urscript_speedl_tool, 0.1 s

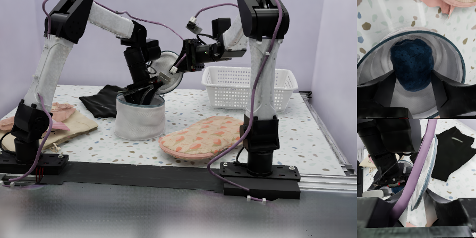R -13 355 1316, -90 21 37, 42 25 87, 29. L -116 479 1255, 32 91 -27, -33 -16 -93, 67. Camera 547, 0 37 93, 100 -1 0

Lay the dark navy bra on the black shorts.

speedl(in_tool([0.000, 0.000, 0.000, 0.00, 0.00, 0.00]), a=5) # right
rq_move(169) # right
speedl(in_tool([0.013, 0.005, -0.024, -0.02, 0.01, -0.01]), a=5) # left
rq_move(174) # left
